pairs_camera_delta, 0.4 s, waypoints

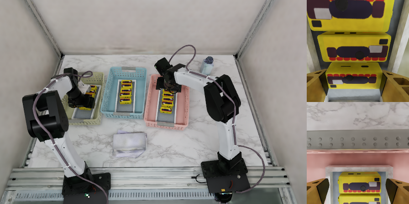R 83 -79 991, 2 14 99, 99 11 -4, 77. L -362 24 947, 1 45 89, 100 7 -4, 60. Camera 856, 1 -51 -86

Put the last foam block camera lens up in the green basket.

R: position x=+3 y=+10 z=+13 rotation rx=-1.5 ry=+0.7 rz=-1.6 grip=+1 | L: position x=+0 y=-1 z=+0 rotation rx=-1.0 ry=+0.0 rz=-0.4 grip=-9
